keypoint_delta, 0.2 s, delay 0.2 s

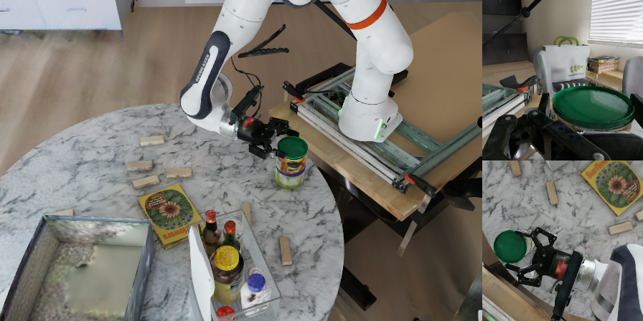R 147 883 885, 87 -3 -50, -50 1 -87, 89. Camera 1018, 0 73 68, 100 0 0

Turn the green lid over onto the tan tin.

R504498496500508491493506495
